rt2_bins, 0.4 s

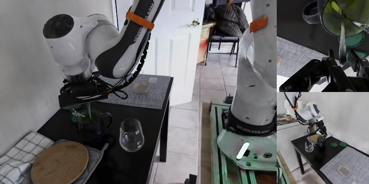R 542 26 152, 23 -41 -88, 86 51 -2, 32. Camera 171 507 542, 28 -79 -54, -95 -30 -5

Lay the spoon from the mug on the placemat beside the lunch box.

0 129 126 124 128 127 128 162
